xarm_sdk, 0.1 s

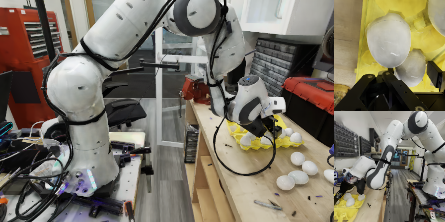R 722 208 44, 57 19 -80, -32 95 0, 53. Camera 207 -469 497, 4 89 -44, 100 -4 2
arm.set_servo_cartesian([721.8, 207.6, 44.3, -179.8, 37.1, -161.0])
arm.set_gripper_position(515)

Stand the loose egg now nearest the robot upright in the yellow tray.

arm.set_servo_cartesian([721.1, 207.7, 45.9, -179.8, 37.1, -160.9])
arm.set_gripper_position(575)
